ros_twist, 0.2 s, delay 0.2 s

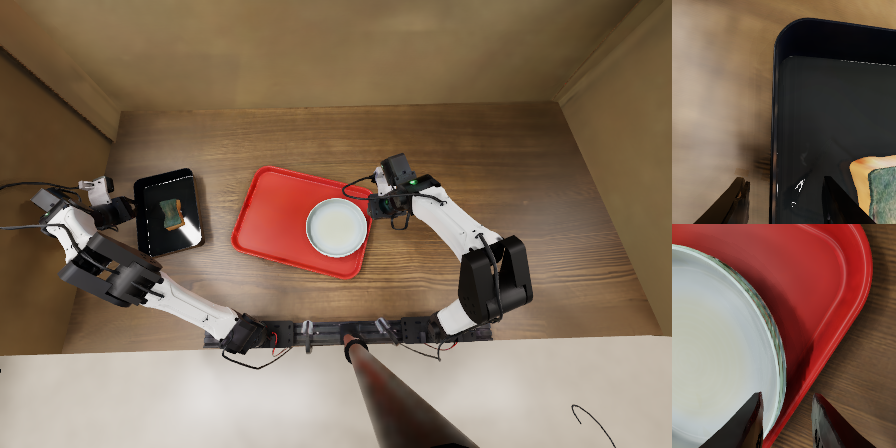R 331 -85 83, 15 32 -93, 17 -94 -30, 23. L 370 635 68, 55 -3 -83, 27 -94 21, 35. Camera 31 28 896, 31 0 -95, -3 -100 0

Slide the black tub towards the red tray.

right_twist: {linear: {x: 0.001, y: -0.002, z: 0.005}, angular: {x: 0.01, y: -0.01, z: 0.00}}
right_gripper: {position: 0.025}
left_twist: {linear: {x: 0.002, y: 0.002, z: 0.000}, angular: {x: 0.00, y: -0.01, z: -0.01}}
left_gripper: {position: 0.034}
